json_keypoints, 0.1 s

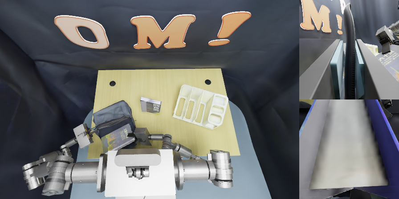R 223 94 168, 10 92 -39, 43 31 85, 29. L 272 332 220, 38 -87 30, -89 -43 -14, 10. Camera 16 -41 1334, 39 -1 -92, -2 -100 0
{"right": {"points": [210.5, -16.3, 214.2, 212.1, 85.9, 146.7, 233.5, 101.2, 188.5]}, "left": {"points": [227.1, 437.1, 183.8, 259.2, 325.7, 218.2, 285.7, 338.5, 222.3]}}

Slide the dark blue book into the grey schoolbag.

{"right": {"points": [210.5, -16.2, 214.0, 213.7, 87.2, 149.5, 232.1, 100.3, 185.3]}, "left": {"points": [227.4, 437.1, 183.9, 261.8, 326.9, 218.7, 283.3, 337.3, 222.0]}}
